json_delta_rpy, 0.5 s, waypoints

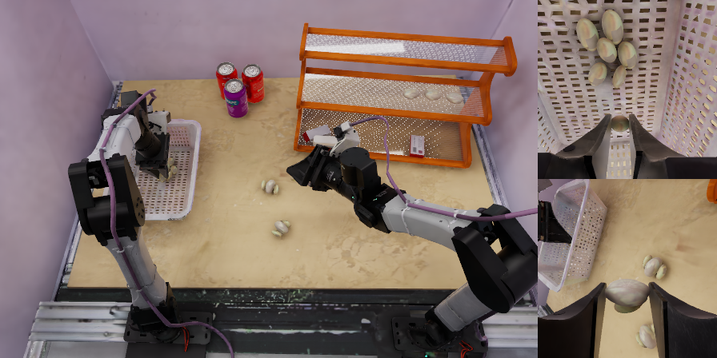R 345 7 154, 71 63 -33, 29 -68 -67, 42. L 386 373 68, 22 -7 -97, 0 -100 7, 18. Camera -158 29 963, 51 5 -86, 3 -100 -4

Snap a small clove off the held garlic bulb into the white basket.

{"right": {"position": {"x": 5.4, "y": 2.1, "z": 1.5}, "rotation": {"roll": 36.3, "pitch": 32.6, "yaw": -9.5}, "grip": 0.00}, "left": {"position": {"x": 16.1, "y": 20.7, "z": -27.8}, "rotation": {"roll": 3.8, "pitch": -3.8, "yaw": 1.9}, "grip": 0.41}}
